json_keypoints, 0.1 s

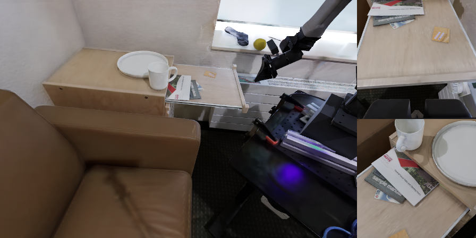R 346 -191 14, 61 47 -63, 61 -79 -1, 0. Camera 111 636 474, 47 -52 -71, -70 -71 6
{"arm": {"points": [272.8, -248.1, 90.7, 340.0, -183.4, 14.6, 352.1, -199.3, 14.4]}}

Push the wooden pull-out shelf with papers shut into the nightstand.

{"arm": {"points": [278.8, -248.6, 41.1, 342.1, -178.3, -33.4, 355.3, -193.3, -33.8]}}
